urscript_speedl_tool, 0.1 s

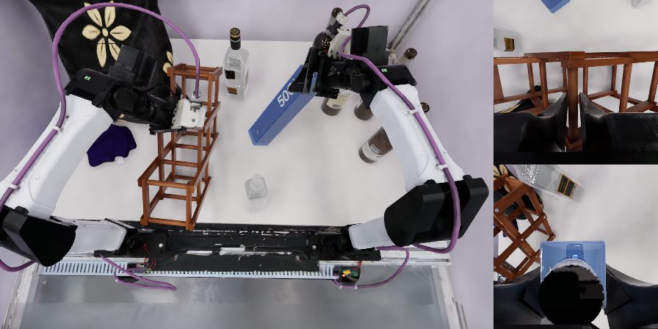R 145 595 419, -53 64 55, 83 51 20, 60. L -158 611 315, 59 80 10, -12 21 -97, 12. Camera 830, 0 94 33, 100 0 0

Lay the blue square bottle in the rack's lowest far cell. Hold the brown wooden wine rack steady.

speedl(in_tool([-0.054, 0.100, -0.027, 0.04, 0.09, 0.89]), a=5) # right
rq_move(199) # right
speedl(in_tool([0.011, -0.013, -0.001, 0.04, 0.02, 0.05]), a=5) # left
rq_move(255) # left
